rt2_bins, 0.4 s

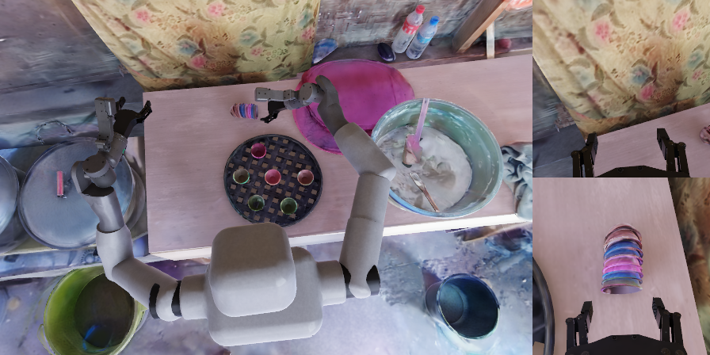R 633 -60 73, 27 63 -73, 96 -9 28, 72. L 570 332 300, 94 -24 -25, -25 -97 -3, 72. Camera 33 -23 1135, 29 -2 -96, -10 -99 -1

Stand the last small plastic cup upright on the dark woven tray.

0 138 142 99 128 128 128 3 128 128 128 128 128 128 0
